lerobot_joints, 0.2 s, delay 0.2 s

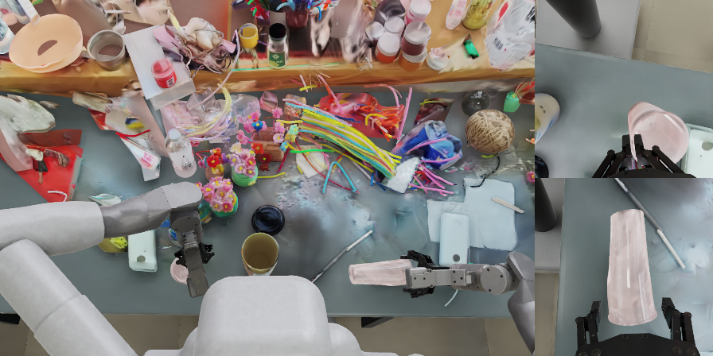R joints -55 72 20 -103 4 -20 46, 248 -333 86, 19 55 -81, 96 5 26, 72. L joints -100 45 129 -113 -3 -13 -65, 257 177 117, -27 0 -96, -25 97 7, 5. Camera 21 5 1315, 36 0 -93, 1 -100 0
{"right_j1.pos": -54.9, "right_j2.pos": 72.0, "right_j3.pos": 20.2, "right_j4.pos": -102.6, "right_j5.pos": 3.8, "right_j6.pos": -20.0, "right_j7.pos": 45.7, "right_grip.pos": 99, "left_j1.pos": -99.7, "left_j2.pos": 45.0, "left_j3.pos": 128.8, "left_j4.pos": -112.7, "left_j5.pos": -2.9, "left_j6.pos": -13.1, "left_j7.pos": -64.8, "left_grip.pos": 7}

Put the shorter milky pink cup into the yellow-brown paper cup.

{"right_j1.pos": -54.9, "right_j2.pos": 72.0, "right_j3.pos": 20.2, "right_j4.pos": -102.6, "right_j5.pos": 3.8, "right_j6.pos": -20.0, "right_j7.pos": 45.7, "right_grip.pos": 100, "left_j1.pos": -101.8, "left_j2.pos": 45.6, "left_j3.pos": 127.5, "left_j4.pos": -113.6, "left_j5.pos": -5.6, "left_j6.pos": -10.2, "left_j7.pos": -65.3, "left_grip.pos": 2}
